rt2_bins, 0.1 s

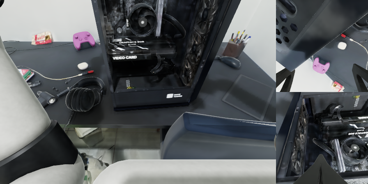R 422 -90 426, 42 6 -91, -4 100 5, 0. L 626 225 417, 29 -11 -95, -70 65 -29, 89. Base. Camera 65 62 491, 70 0 -72, 0 -100 0

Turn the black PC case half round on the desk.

0 130 128 127 129 131 127 255 128 127 126 129 130 129 1 128 128 128
